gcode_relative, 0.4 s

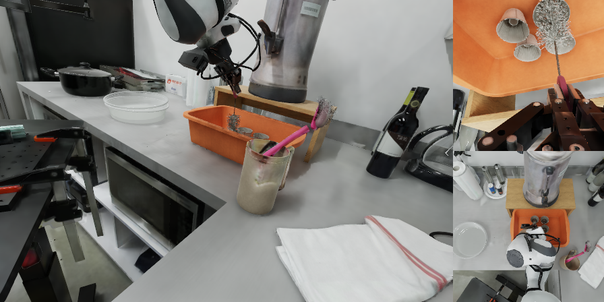R 643 84 206, 63 9 -77, -11 99 2, 9. Camera 318 -512 299, 43 80 -42, 90 -41 14

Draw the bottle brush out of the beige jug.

G91 G1 X0.0 Y0.1 Z-0.3 A-0.1 B-0.1 C0.2 S0.2
